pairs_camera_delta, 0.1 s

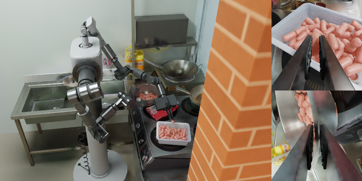R 28 70 2066, 42 13 90, -32 95 2, 8. L 264 208 1834, 31 90 -29, -92 21 -32, 9. Camera 1328, 0 -83 -56

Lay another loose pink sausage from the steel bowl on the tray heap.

R: position x=+0 y=+3 z=+0 rotation rx=-0.1 ry=+0.1 rz=+0.6 grip=-4 | L: position x=+9 y=+37 z=-6 rotation rx=-1.9 ry=+0.2 rz=-0.2 grip=-1
